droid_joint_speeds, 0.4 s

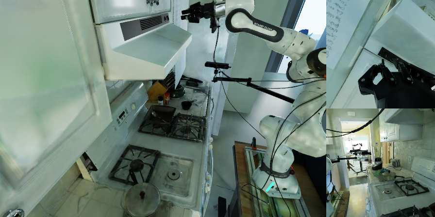R joints 57 -49 -61 -98 -29 154 -47, 569 -351 744, 98 -1 -17, -8 84 -54, 40. Camera 392 683 803, 23 -81 -54, -96 -27 0

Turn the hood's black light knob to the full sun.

[0.00, 0.00, 0.00, 0.00, 0.01, 0.00, -0.01, 0.55]
